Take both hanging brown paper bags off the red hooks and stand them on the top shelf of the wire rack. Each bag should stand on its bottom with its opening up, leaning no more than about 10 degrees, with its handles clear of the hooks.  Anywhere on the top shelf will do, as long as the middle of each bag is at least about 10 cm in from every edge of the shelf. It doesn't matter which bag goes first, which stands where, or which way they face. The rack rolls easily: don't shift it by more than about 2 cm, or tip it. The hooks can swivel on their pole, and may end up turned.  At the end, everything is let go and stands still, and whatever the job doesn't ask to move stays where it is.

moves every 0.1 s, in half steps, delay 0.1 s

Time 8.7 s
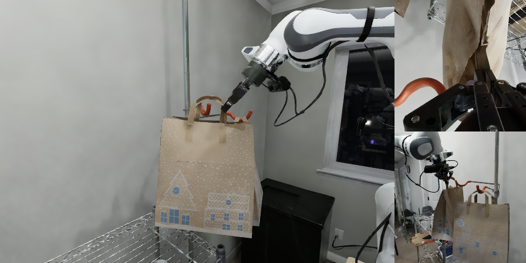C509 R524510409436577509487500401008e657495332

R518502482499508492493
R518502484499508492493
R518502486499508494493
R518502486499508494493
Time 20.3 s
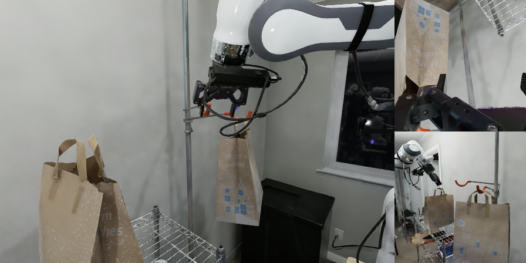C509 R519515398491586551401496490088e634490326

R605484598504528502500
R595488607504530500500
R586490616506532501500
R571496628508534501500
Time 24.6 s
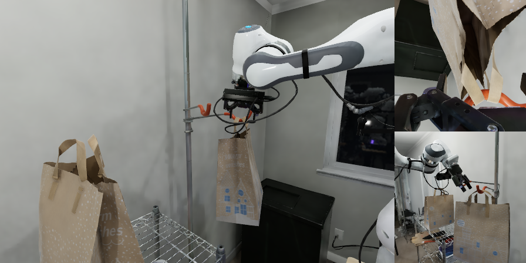C509 R551525451511584553407490536088e629488332

R499540536
R498530532
R498524530
R499518526
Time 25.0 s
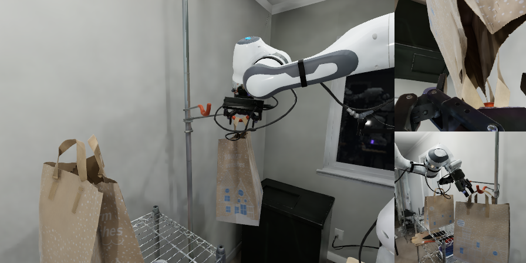C509 R551531454511584553407490535088e629488333

R499516526
R499516526
R499516526
R499516526
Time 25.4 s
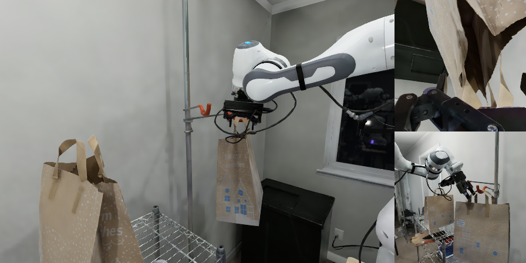C509 R551534456510584553407490535088e628488334

R499510522502504500460
R498506520502504500460
R498502518504504500460
R496498516504502500460
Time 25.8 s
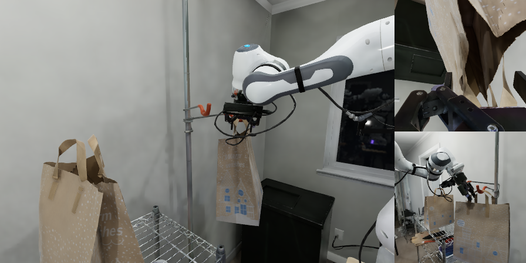C509 R552535457511584553407490535070e628488334

R496498516504502500460
R496498514504502500460
R499500512502502500460
R499500510502502500467
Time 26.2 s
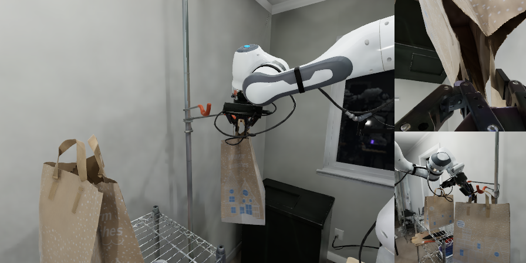C509 R552535458511584554407490535028e628488334

R497500506500502500477
R498500502500502500488
R500500500498502500495
hold
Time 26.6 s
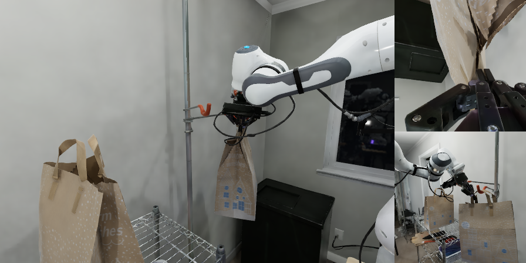C509 R551535459511583554407489535004e627488335

hold
hold
hold
hold
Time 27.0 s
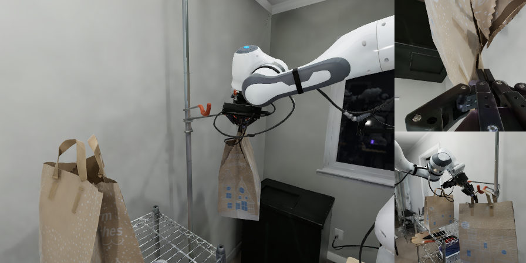C509 R551535459511583554407489535004e627488335

hold
R499500496
hold
hold
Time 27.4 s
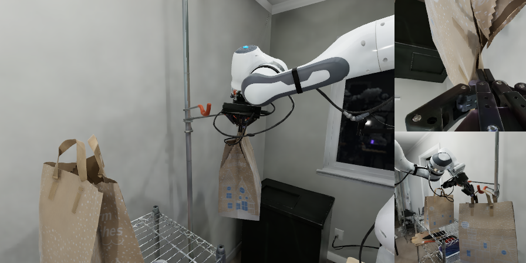C509 R551535459511583554407489536004e627488335

hold
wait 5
R503488494
R505474491
R511450489
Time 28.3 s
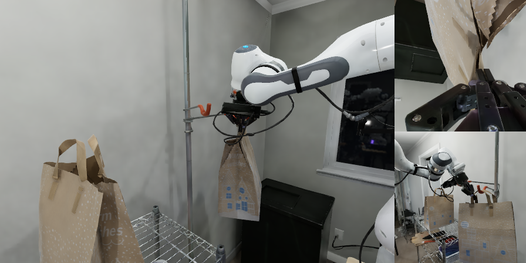C509 R551535459511584553407489536004e627488335

R516428488
R533428478
R552436468
R572456457500494500497
